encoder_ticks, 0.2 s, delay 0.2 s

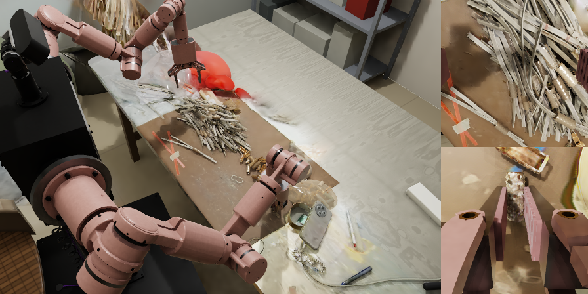R joints -51 81 86 -77 21 101 -3, 511 -248 22, 19 8 -98, 38 -93 -1, 12. L joints -137 -90 103 -97 -29 132 -123, 453 319 154, 3 -8 -100, 98 -22 4, 81. Camera 44 -765 1057, 30 60 -74, 89 -45 0
1469,2967,3026,1177,2290,3192,2018,12,494,1020,3219,941,1717,3554,653,81

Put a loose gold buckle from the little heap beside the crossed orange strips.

1486,2965,3030,1152,2293,3233,2025,0,494,1020,3219,941,1717,3554,653,81
